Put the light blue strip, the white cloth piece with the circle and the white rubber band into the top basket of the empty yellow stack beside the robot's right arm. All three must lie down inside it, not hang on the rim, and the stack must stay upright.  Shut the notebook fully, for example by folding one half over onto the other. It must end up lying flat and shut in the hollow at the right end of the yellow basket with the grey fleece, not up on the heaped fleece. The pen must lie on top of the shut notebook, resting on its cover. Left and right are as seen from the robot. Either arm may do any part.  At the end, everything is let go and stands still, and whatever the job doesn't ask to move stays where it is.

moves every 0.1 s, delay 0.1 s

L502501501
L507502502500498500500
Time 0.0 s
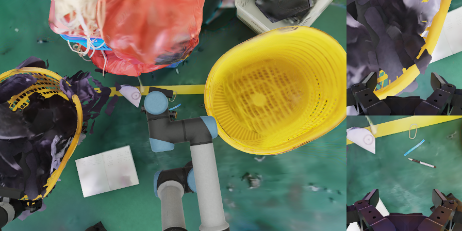C584 R490792285499600497598501480085 L361781204501599511598501483085

L514505505499497499500
L524508508498495498500
L533512510497492498500
L543515511497490498500
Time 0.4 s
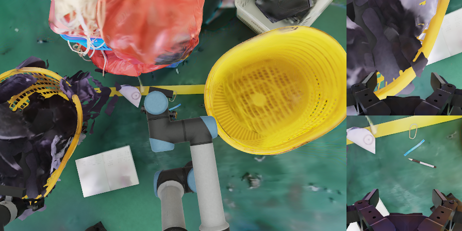C584 R490792285499600497598501480085 L365782206501599511599500485085

L551518510496488498500
L557520509496487498500
L562522507495486498500
L565523504495485498500
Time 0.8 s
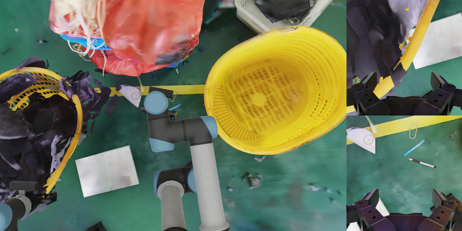C584 R490792285499600497598501480085 L377786209502600508600498496085

L566524500494484499500
L566524497495484500500
L563524493495485501500
L560523491495485501500
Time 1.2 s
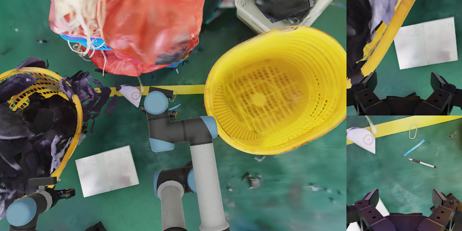C584 R490792285499600497598501480085 L393791209503600505600497509085

L554522489496486501500
L548520488496487502500
L541517488497489502500
L532514489497491502500
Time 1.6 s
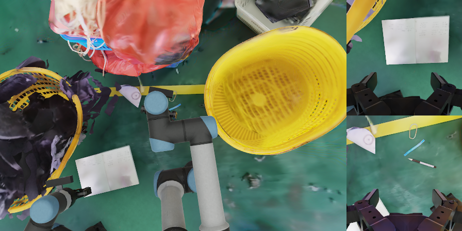C584 R490792285499600497598501480085 L406796207501600502598498520085

L523511491498494501500
L514508493499496501500
L507506495
L503504496
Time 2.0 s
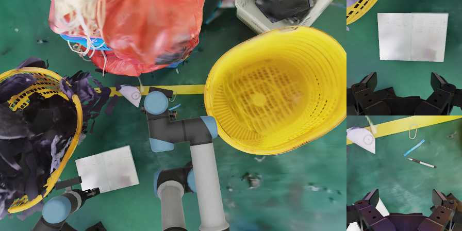C584 R490792285499600497598501480085 L412798205500600501597499525085

L501503498
L500502498
L500502499
L499502499
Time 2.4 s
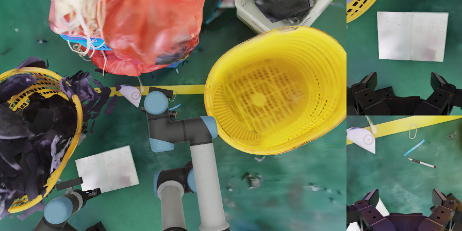C584 R490792285499600497598501480085 L412798204500600501597500526085

hold
hold
L500504501
L500513506
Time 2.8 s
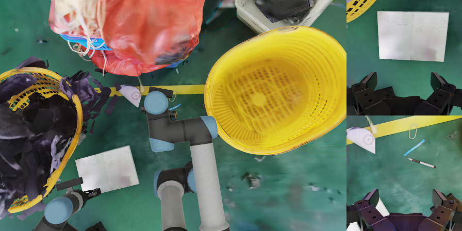C584 R490792285499600497598501480085 L412798204500600500597500526085

L500528512
L499545518
L495564522
L491580522
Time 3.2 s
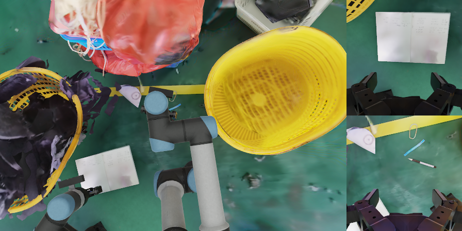C584 R490792285499600497598501480085 L412806207500600501597500526085

L484592519
L478600513
L472603504
L467601495
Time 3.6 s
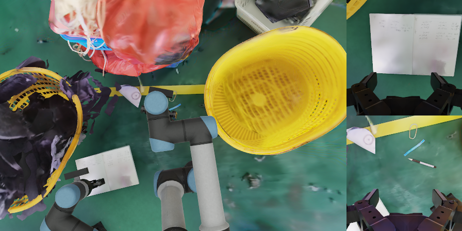C584 R490792285499600497598501480085 L409828212500600501597500526085

L464595486
L464585479
L466572475
L471557475
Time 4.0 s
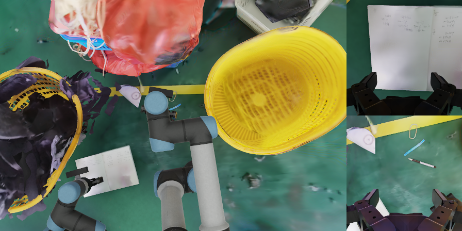C584 R490792285499600497598501480085 L400851209500600501597500526085

L478541479
L485526486
L491515492
L495507496
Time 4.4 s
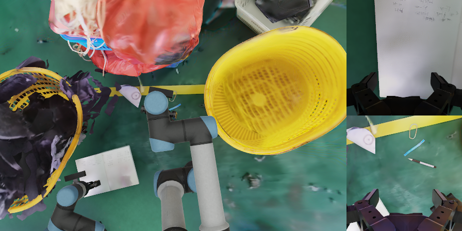C584 R490792285499600497598501480085 L395860204500600501597500526085

L498503498
hold
hold
hold
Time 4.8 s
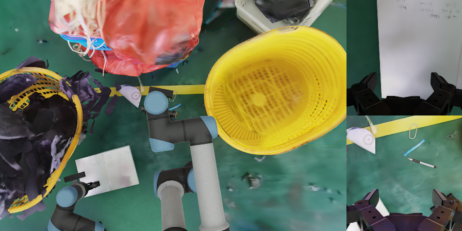C584 R490792285499600497598501480085 L394861203500600500597500526085

R496504500500499500500
R486514498500496501500
R470531494501491501500
R452550486501486502500
R435570473501480503500
R422587456501475504500
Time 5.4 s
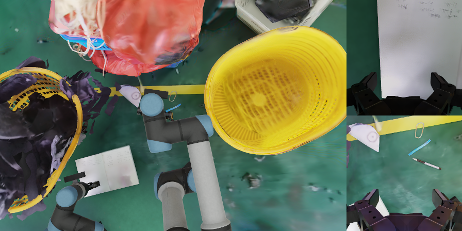C584 R483800284498600498599502488085 L394861203500600500597500526085

R436572460501479504500
R433580443500477504500
R435586425500474505500
R450569436500479504500
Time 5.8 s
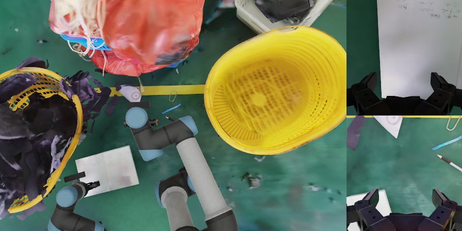C584 R465819273495600498600506507085 L395861203500600500597500526085

R452576418500476504500
R460578403499475504500
R471562420499480503500
R479564408499478503500
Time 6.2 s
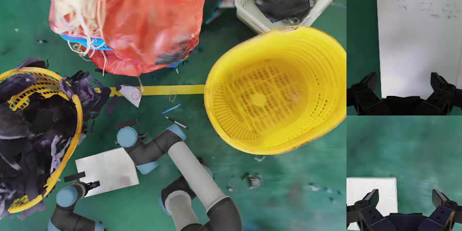C584 R453837254491600497596509527085 L395861203500600500597500526085

R489561404499478503500
R497558402498478504500
R504551410498480503500
R507539429498484503500
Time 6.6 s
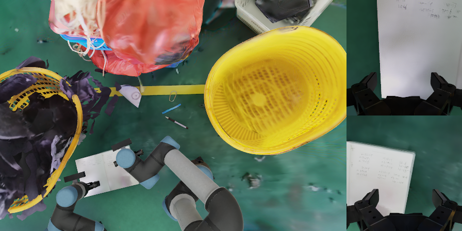C584 R449851232489599495589512544085 L395861203500600500597500526085

R507526452499489502500
R506515471499494501500
R504508484500497500500
R503505492
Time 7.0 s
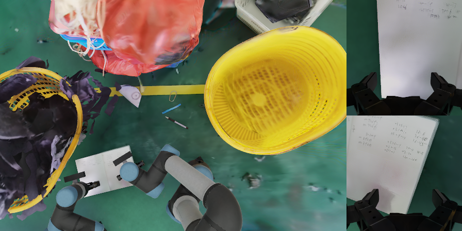C584 R450856221488599493585514551085 L395861203500600500597500526085

R502503496
R501502497
R501501498
hold
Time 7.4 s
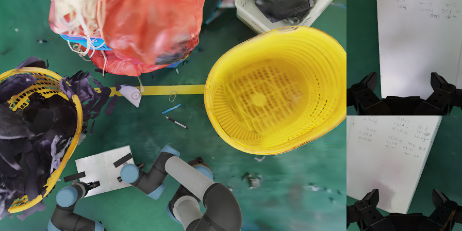C584 R451857220488599493585514552085 L395861203500600500597500526085

hold
hold
hold
R500501501500500500460 L499501500
R500501500500500500460 L499502500
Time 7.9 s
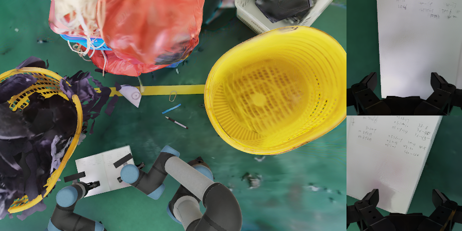C584 R451857220488599493585513552085 L395861203500600500597500526085

R499502500500500500460 L499503499
L498504499
R499502500500500500460 L498505498
R499502499500500500460 L498505498
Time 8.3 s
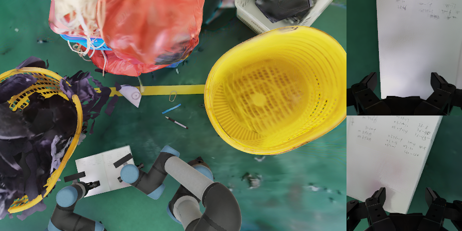C584 R451857220489599493585513552050 L395861204500600501597500526085

R499502499500500500460 L498505498499500501500
R499502499500500500460 L498505497
R499502499500500500460 L498505497
R499503499500500500468 L498505497
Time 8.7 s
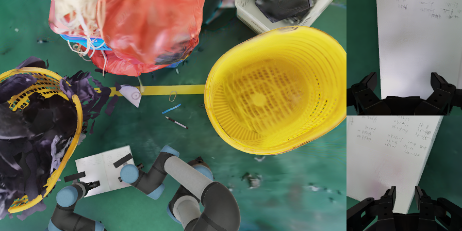C584 R450858220489599493585513551018 L394862203500600501597500525085

R499503499500500500482 L498505497
R499503498500500500493 L498504498
R499503498 L498504498499500501500
R499503498 L498504498
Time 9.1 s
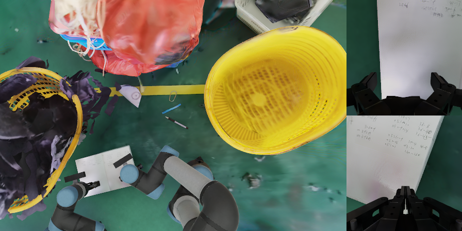C584 R450859219489599493585513551001 L394863203500600500597500525085

R499503498 L498503498
R499503499 L499503498
R499502499 L499503498
R499502499 L499503498
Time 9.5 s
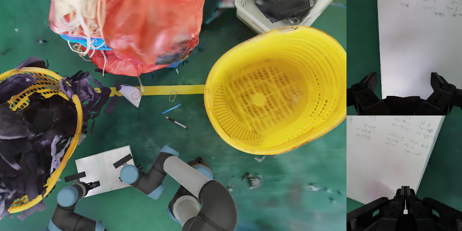C584 R450859219489599493585513551001 L394863203499600500597501525085

R499502499 L499503498
L499503499
L500502499
L500502500
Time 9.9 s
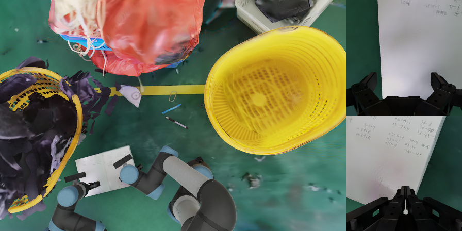C584 R450860219489599493585513551001 L394864203499600500597501525085

hold
L500502500
hold
hold
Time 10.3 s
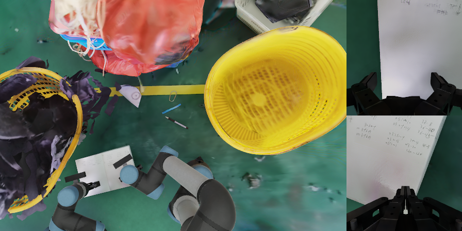C584 R450860219489599493585513551001 L394864203499600500597501525085

L500501500
L500502500
hold
hold
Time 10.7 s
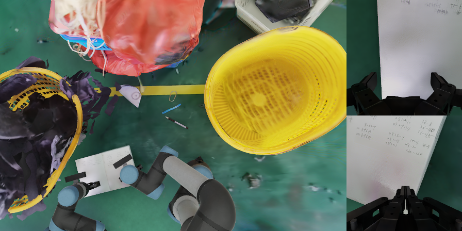C584 R450860219489599493585513551001 L394865203499600500597501525085

L500502500
hold
hold
L500501500
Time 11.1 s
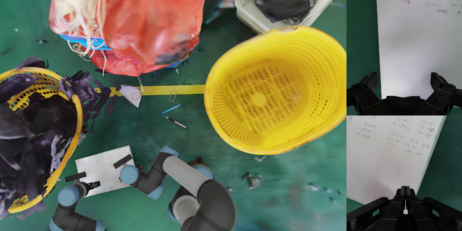C584 R450860219489599493585513551001 L394865203499600500597501525085

L500501500
L500502500
hold
hold
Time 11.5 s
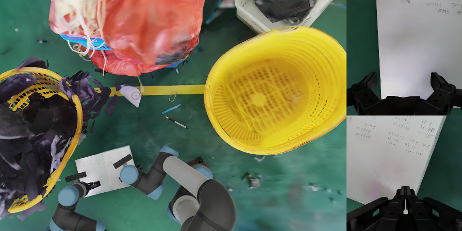C584 R450860219489599493585513551001 L394866203499600500597501525085

L500502500
hold
hold
L500500500
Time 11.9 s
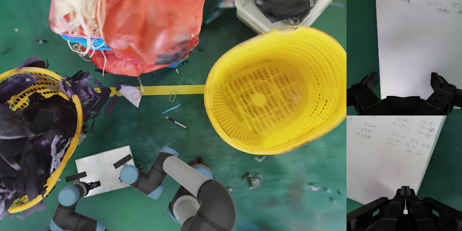C584 R450860219489599493585513551001 L394866203499600500597501525085

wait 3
R500501500 L500500500500500499500
R500502500 L500499500501500497500
R500503500 L500499500501500496500
R500504500 L500499500501500495500
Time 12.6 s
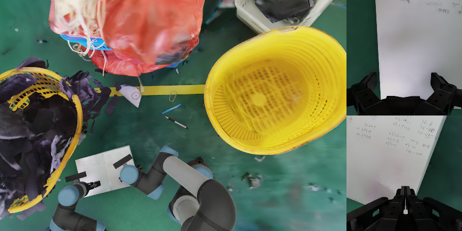C584 R450860219489599493585513552001 L394866203500600500597500525085

R500504500 L500499500502500494500
R500504500 L500499500502501493500
R501504500 L500499500502500494500
R501504500 L500499500501500495500
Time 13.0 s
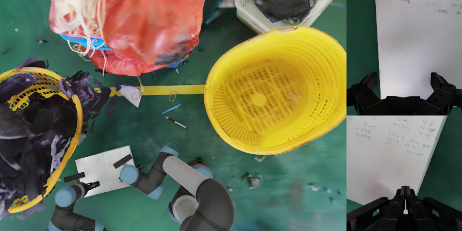C584 R450861219489599493585513552001 L394866203505600501597495525085

R501503500 L500499500501500497500
R501502500
hold
hold
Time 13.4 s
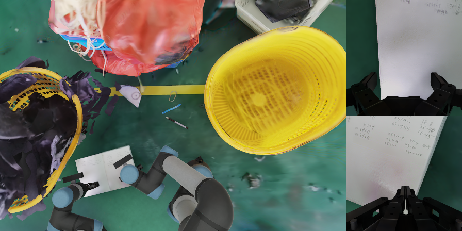C584 R450861219489599493585513552001 L394866203507600502597492525085

hold
R500502499 L500500500
L500501500
hold
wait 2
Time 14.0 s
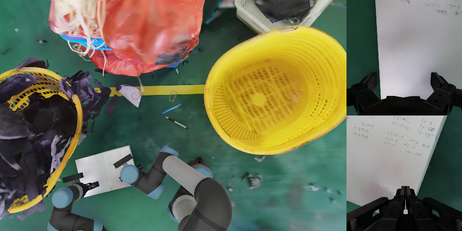C584 R450862219489599493585513551001 L394866203508600502596492525085

hold
hold
R500501500
L500501500
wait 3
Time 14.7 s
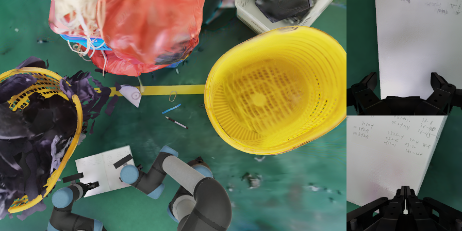C584 R450862219489599493585513551001 L394866203508600502596492525085

hold
hold
R500501500
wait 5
R500501500
hold
hold
hold
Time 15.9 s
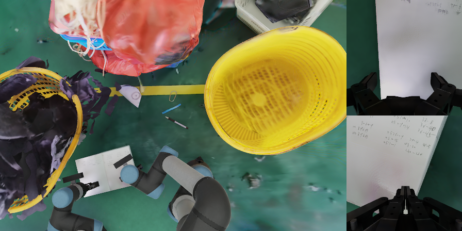C584 R450862219489599493585513551001 L394866203508600502596492525085

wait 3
L502499501
L504499501
L506499502
L507499502
L506498502
L505498502
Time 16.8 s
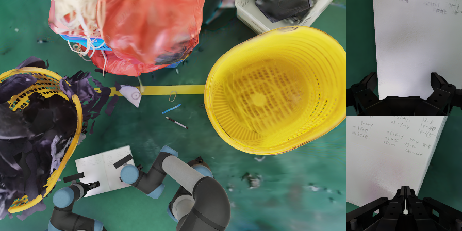C584 R450863219489599493585513551001 L395866203507600502596492525085

L504497502
L503496502
L503493502
L503491502
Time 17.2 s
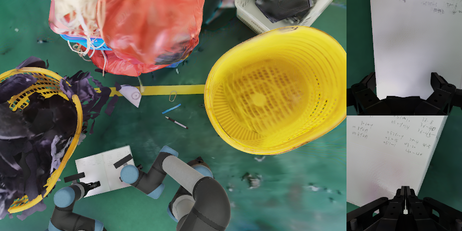C584 R450863219489599493585513551001 L395866203507600502596493525085

L503486502
L504482502
L505477503
L506473503
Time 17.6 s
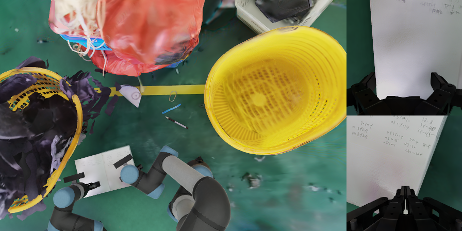C584 R450863219489599493585513551001 L395863203507600501596493525085

L508470504
L509468505
L508475505
L507481504
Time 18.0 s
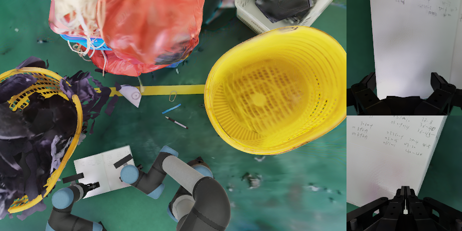C584 R450863219489599493585513551001 L396857203507600501596493525085

L506488504
L505492504
L504494504
L504495503
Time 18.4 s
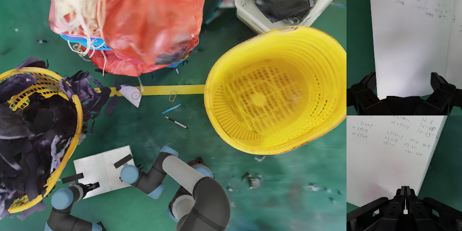C584 R450863219489599493585513551001 L397855203507600501596493525085

L504496503
L504496503
L503496503
L503496503
L500495503
L497494503
L496499503
L495504502
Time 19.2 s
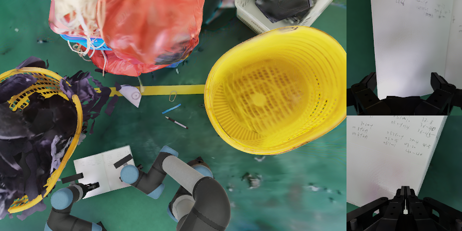C584 R450863219489599493585513551001 L397854203507600501597493525085

L496508502
L498511501
L502510501
L505507502
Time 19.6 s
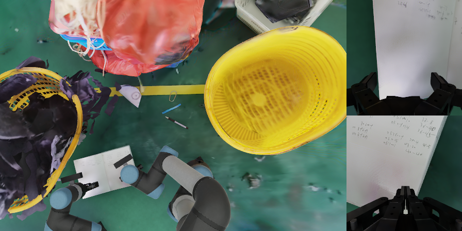C584 R450863219489599493585513551001 L396856204507600502597492525085

L506503502
L506499502
L506495501
L506490501
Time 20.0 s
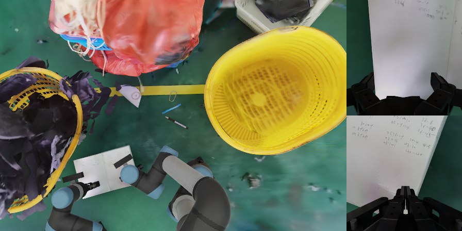C584 R450863219489599493585513551001 L397857204507600502596492525085

L509482503501500498500
L513474504501500496500
L516468505502500493500
L519465506502500492500
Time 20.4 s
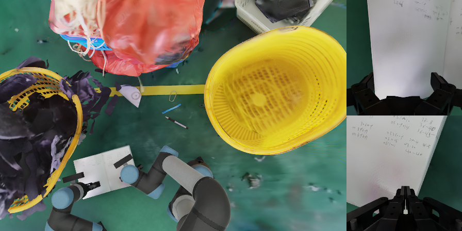C584 R450863219489599493585513551001 L399853204508600502596491525085

L522464507503501491500
L524465507503500491500
L525467508503500491500
L526468508503500491500
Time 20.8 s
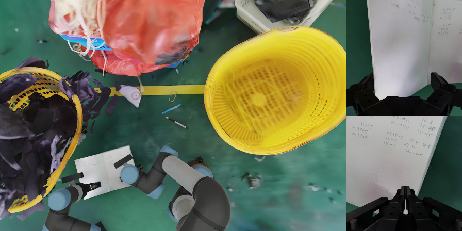C584 R450863219489599493585513551001 L403846206515599504596484525085

L527469508503500491500
L528468507503500491500
L522475506502500493500
L515482504502500495500
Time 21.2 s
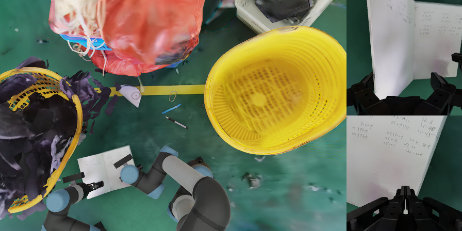C584 R450863219489599493585513551001 L410839207522597506594477525085

L509488503501501497500
L505493502
L503495501
L502496501
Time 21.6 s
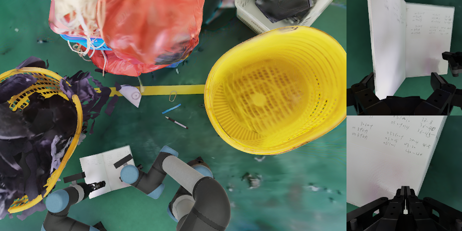C584 R450863219489599493585513551001 L412837208524597506594475524085

L501497500
L501498500
hold
hold
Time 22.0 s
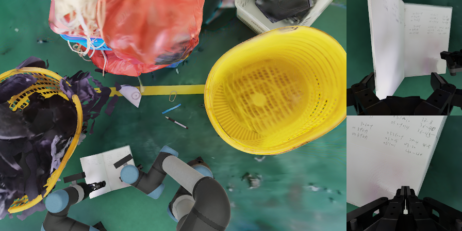C584 R450863219489599493585513551001 L412836208525597506594474524085

hold
hold
L499501500500499500460
L499501500500499500460
L499501500500499500460
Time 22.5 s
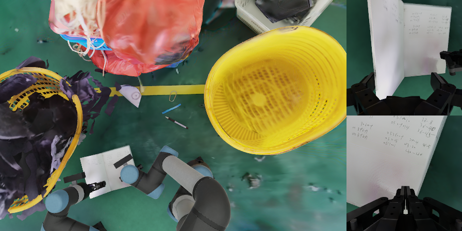C584 R450863219489599493585513551001 L412836208525597507594474524085

hold
L499501500500500500460
L499501500500500500460
L500501500500500500460
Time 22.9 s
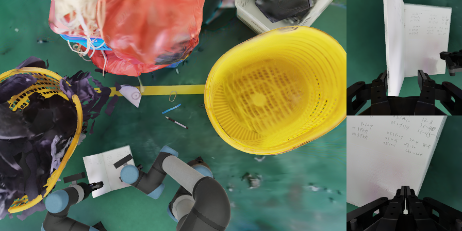C584 R450863219489599493585513551001 L412836208525597507593474524045

L500501500500500500460
L500501500500500500468
L500501500500500500483
L500500500499500500494
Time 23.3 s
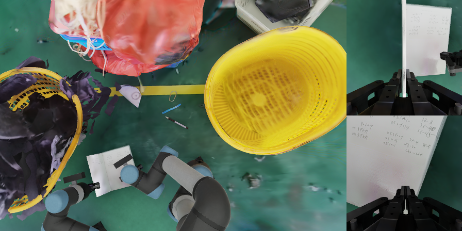C584 R450863219489599493585513551001 L412836208525597507593474524005

L500500499499500500495
hold
hold
hold
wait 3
